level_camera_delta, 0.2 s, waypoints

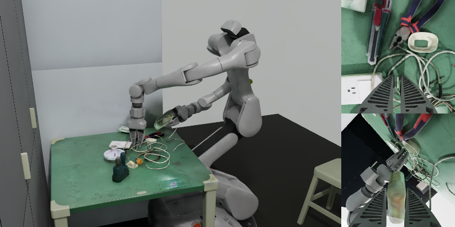R -33 742 1907, -65 2 -76, 54 71 -45, 49. L -191 862 1823, -3 100 -1, 98 3 -20, 16. Camera 877, 0 34 94, 100 0 0

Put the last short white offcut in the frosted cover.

R500500500500500500490 L500500500500500500501
